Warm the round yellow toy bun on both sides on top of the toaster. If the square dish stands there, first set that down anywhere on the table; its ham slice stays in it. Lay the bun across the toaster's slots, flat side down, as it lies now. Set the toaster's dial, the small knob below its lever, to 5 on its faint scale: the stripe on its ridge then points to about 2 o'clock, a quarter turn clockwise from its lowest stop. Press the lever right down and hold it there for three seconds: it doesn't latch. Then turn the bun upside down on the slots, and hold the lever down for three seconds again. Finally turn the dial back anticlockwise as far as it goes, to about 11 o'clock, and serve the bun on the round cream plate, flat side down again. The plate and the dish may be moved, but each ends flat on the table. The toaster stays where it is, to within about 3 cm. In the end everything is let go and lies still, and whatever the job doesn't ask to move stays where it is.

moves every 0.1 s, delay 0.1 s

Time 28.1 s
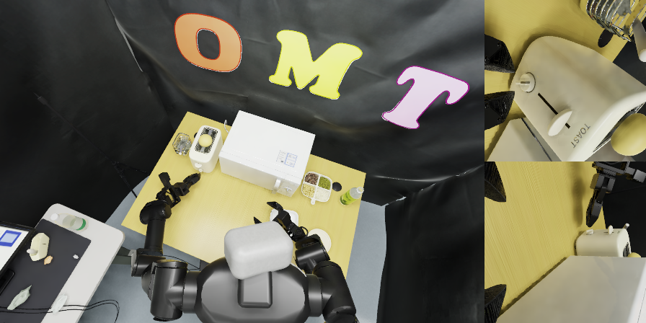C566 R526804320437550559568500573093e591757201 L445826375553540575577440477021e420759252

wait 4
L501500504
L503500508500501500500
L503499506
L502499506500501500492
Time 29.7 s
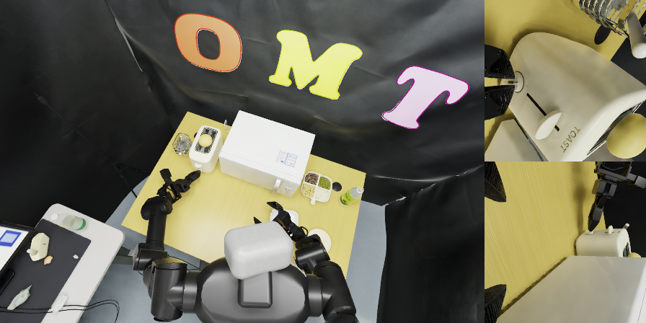C566 R526804320437550559568500573093e591757201 L447826379554540574577441476006e421758256

hold
L500500500502500507500
L500500500505500515500
L501499499506500518500
L501499499506500518500
L501499499506501518500
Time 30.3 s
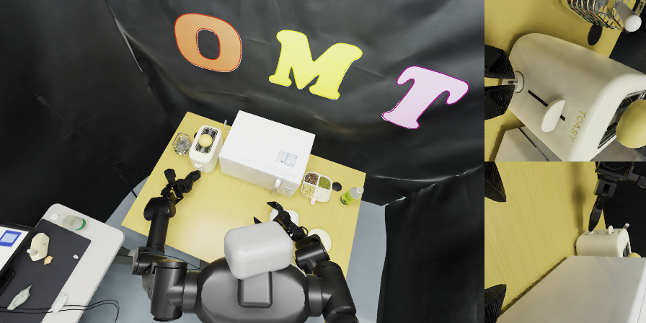C566 R526804320437550559568500573093e591757201 L447826379546545577587458473005e421759252

L501499499505501518500
L501500499505500518500
L501499499506500518500
L501500499506500517500
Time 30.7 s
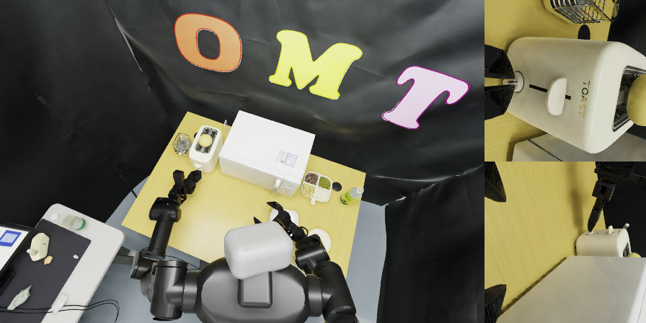C566 R526804320437550559568500573093e591757201 L447826379532550581595488470005e420760247

L501500499506501517500
L501500499505501518500
L500500499505500518500
L501500499506500518500
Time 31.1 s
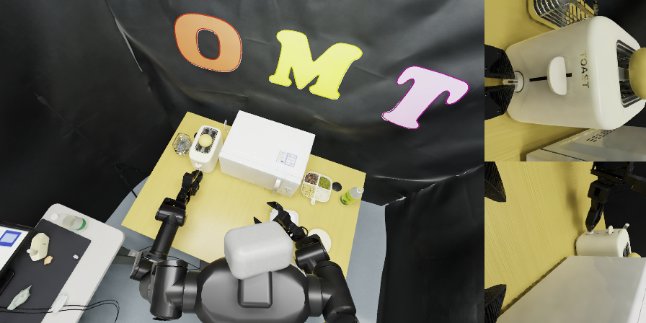C566 R526804320437550559568500573093e591757201 L447826379521550584595511470005e420760245

L501500499506500518500
L501500499505500517500
L501500499505500517500
L501500500505500518500
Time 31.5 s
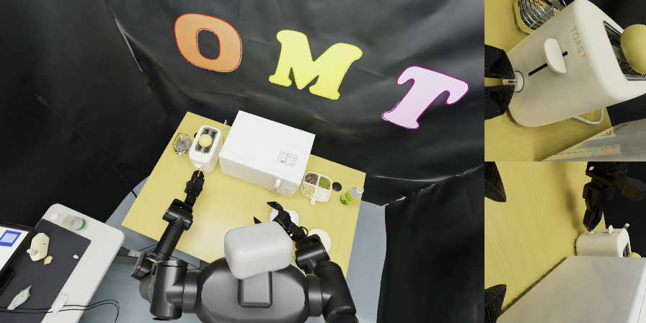C566 R526804320437550559568500573093e591757201 L447826379508546588588538472005e421761245

L501500500506500518500
L501500500506500517500
L501500500505500517500
L501500500505500518500
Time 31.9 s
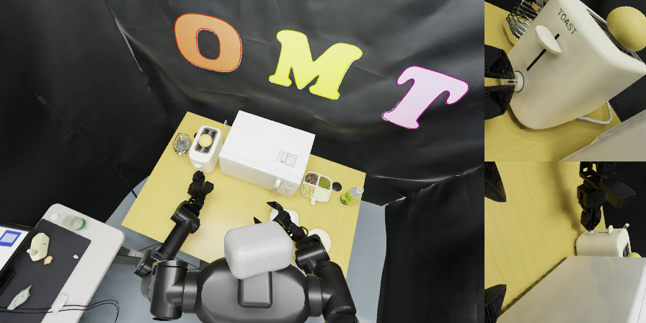C566 R526804320437550559568500573093e591757201 L447826379497540592576561476005e424762246

L501500500506500518500
L501500500506500518500
L500500501505500517500
L500500501503500510500
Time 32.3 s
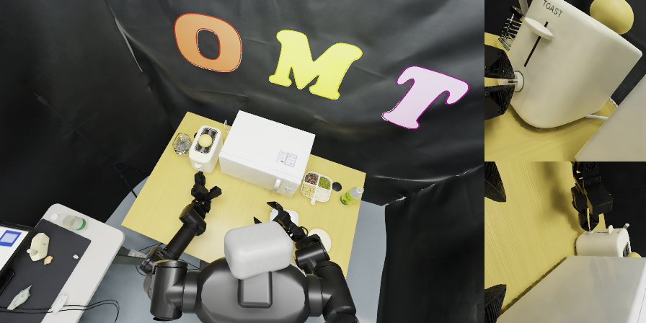C566 R526804320437550559568500573093e591757201 L447826378488530595557580482005e427763248

L500500501501500503500e506502499
Le504502498
hold
hold
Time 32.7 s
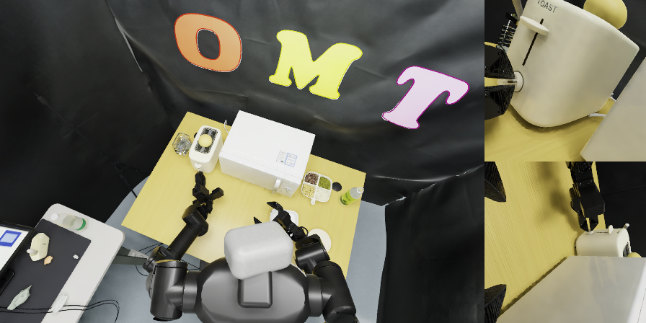C566 R526804320437550559568500573093e591757201 L447826379486528595553583483005e429763249

L500500500500500500509
L500500500500500500509
L499500500500500500508
hold
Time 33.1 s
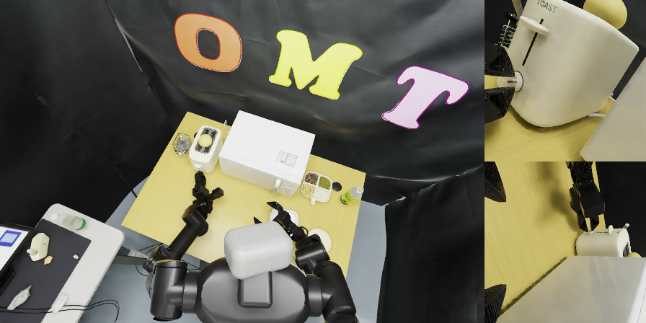C566 R526804320437550559568500573093e591757201 L447826379486528595553583483013e429763249

hold
hold
hold
L498499494500500499500
L496498489499500497500
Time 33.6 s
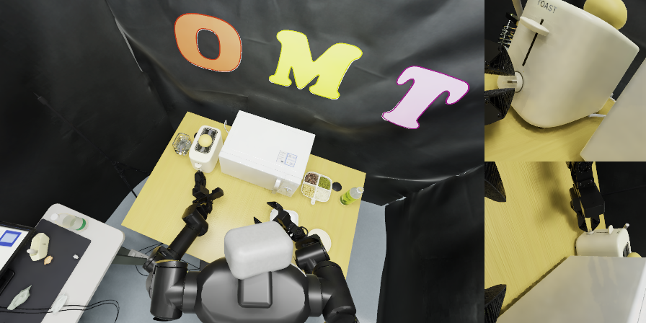C566 R526804320437550559568500573093e591757201 L447826378487528595553583483014e428763247

L496494489497500491500
L495488492496500486500
L494482495495500483495
L494481495495500482495
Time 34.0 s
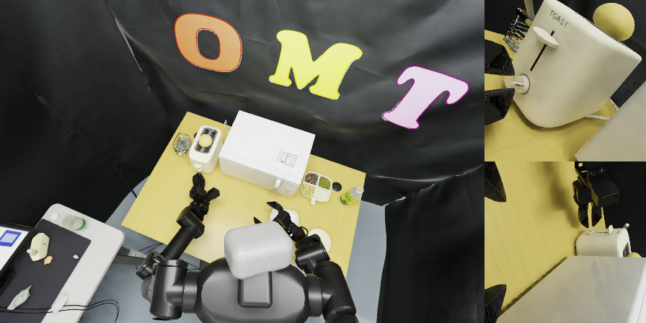C566 R526804320437550559568500573093e591757201 L446823375492535593565573479014e424762243

L495479496495500482495
L495480496495499483500
L495477498495499483500
L497475499495500482500
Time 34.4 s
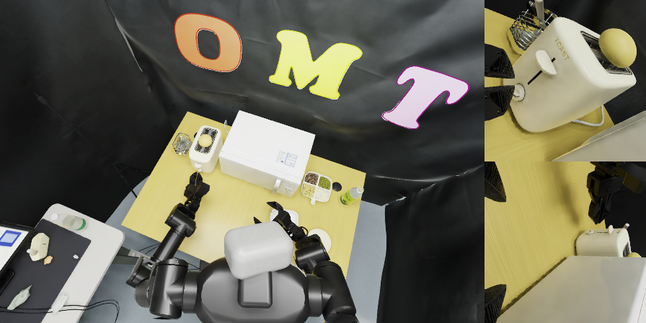C566 R526804320437550559568500573093e591757201 L445817373502544590582551473007e418759238

L497472501496500482500
L497472501495499483500
L498475503495499483500
L499476506496499483500e503502502
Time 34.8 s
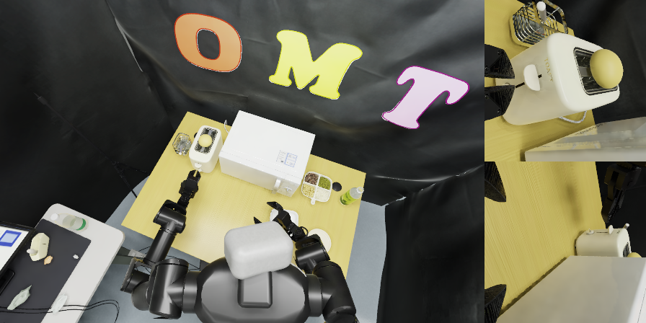C566 R526804320437550559568500573093e591757201 L445807372515549586592525470006e415758236

L500486512496499485500
L503493519497499486500
L502507516497499490500
L502517511498500494500
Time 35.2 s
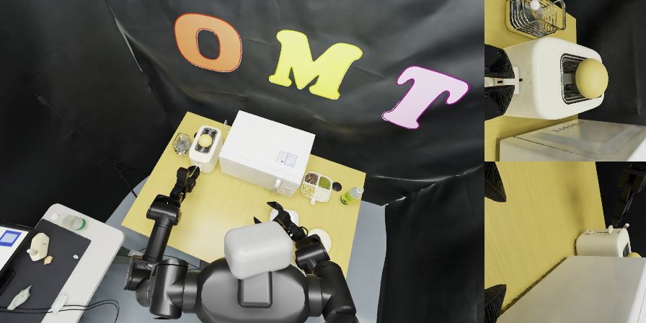C566 R526804320437550559568500573093e591757201 L446803377524550583595504470006e417759240

L502523505499500497500
L502523501
L502523498
L502515498
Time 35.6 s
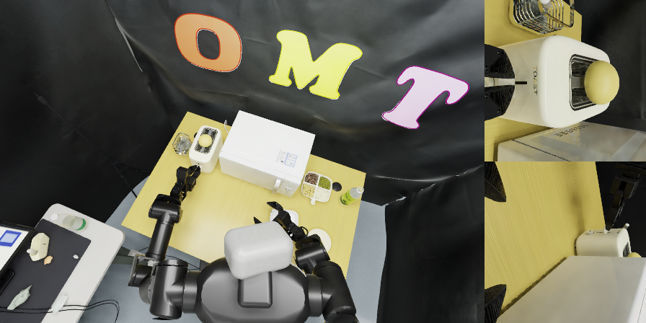C566 R526804320437550559568500573093e591757201 L446810379526549583595500470006e420760242

L502513498
L502512499
L502513498
L502511498
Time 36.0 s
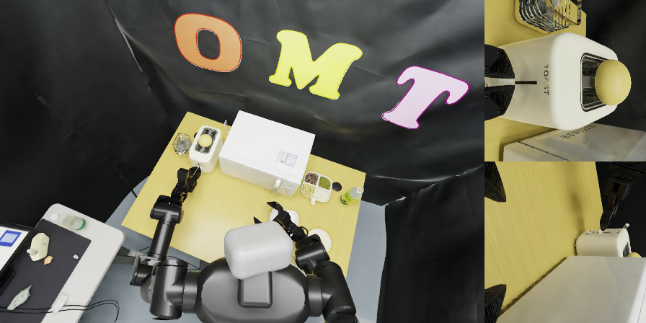C566 R526804320437550559568500573093e591757201 L446814379526549583595500470006e421761243

L502511498
L502511498
L502511498
L502509498
